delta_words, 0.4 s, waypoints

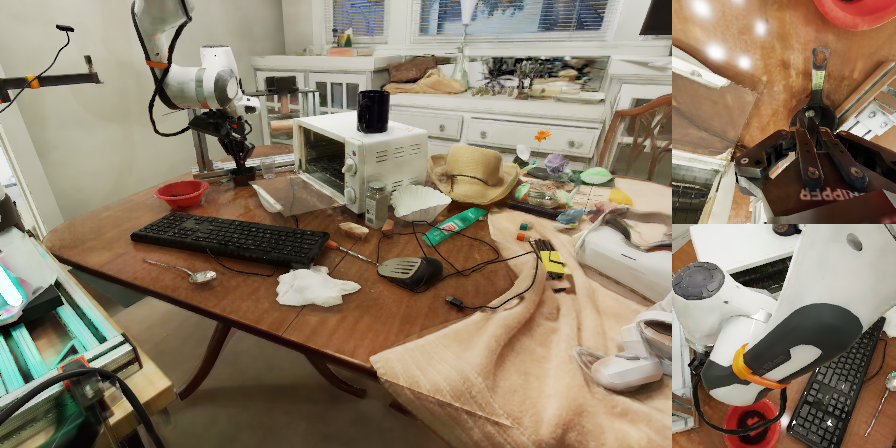R -308 342 1086, -1 98 22, -84 -13 52, 11. Camera 417, -1 46 89, 100 3 0

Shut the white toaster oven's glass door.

R left 2 up 9 near 89 tipaway 2 cw 25 tipright 12 close 11
